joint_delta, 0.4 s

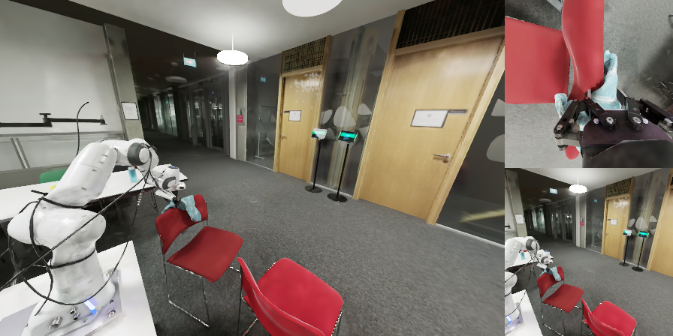R joints 42 42 6 -101 15 148 0, 442 517 761, -8 21 -97, -55 81 22, 62. Camera 160 -710 1439, 64 70 -30, 74 -67 2

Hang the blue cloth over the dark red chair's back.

R500508500511501498498463
